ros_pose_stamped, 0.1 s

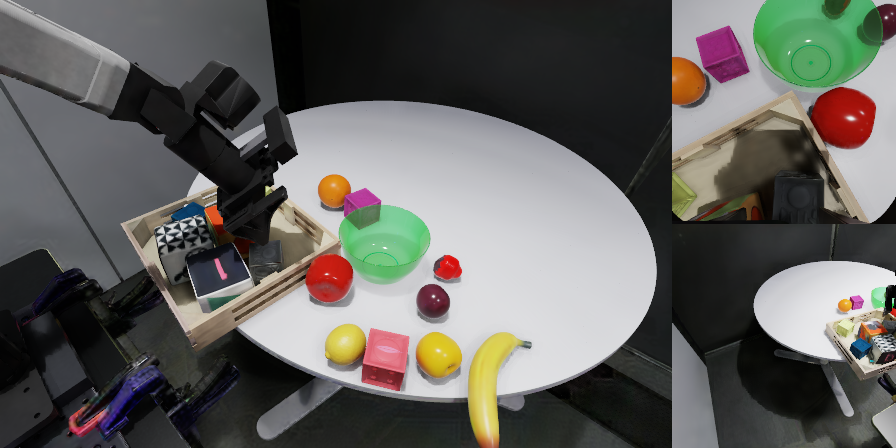R 357 -45 108, 50 -24 -83, -56 -83 -9, 62. Camera 126 -430 484, 55 52 -65, 68 -73 0
pose: {position: {x: 0.3566, y: -0.0446, z: 0.1079}, orientation: {x: 0.912, y: -0.291, z: 0.286, w: 0.042}}
gripper: {position: 0.0620}

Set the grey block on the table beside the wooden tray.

pose: {position: {x: 0.3442, y: -0.0473, z: 0.0940}, orientation: {x: 0.918, y: -0.301, z: 0.252, w: 0.055}}
gripper: {position: 0.0623}
